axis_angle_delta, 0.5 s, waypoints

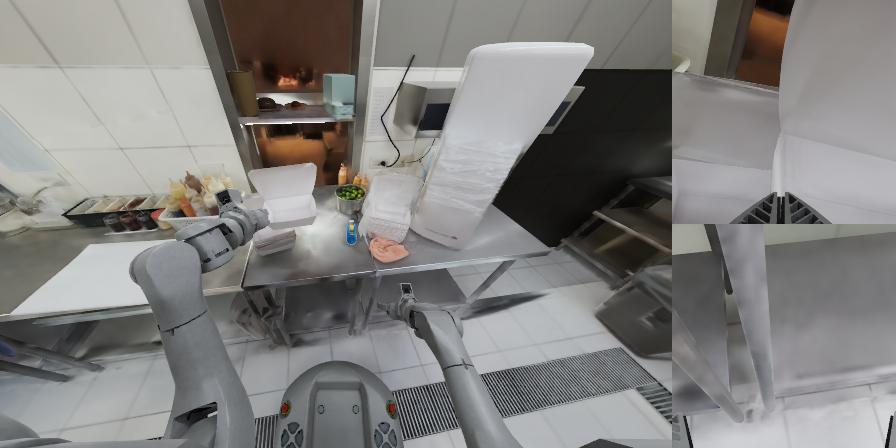R 452 -237 -133, 52 -2 -85, -1 -100 2, 119. L 589 276 276, 88 6 -47, 24 -92 32, 1. Camera 63 23 689, 75 -1 -66, 0 -100 1

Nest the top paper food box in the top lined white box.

right position: 0.0 0.0 0.0
left position: 9.6 -13.4 -1.5; rotation: -0.49 -0.03 -0.87 12.3; gripper: 0.0
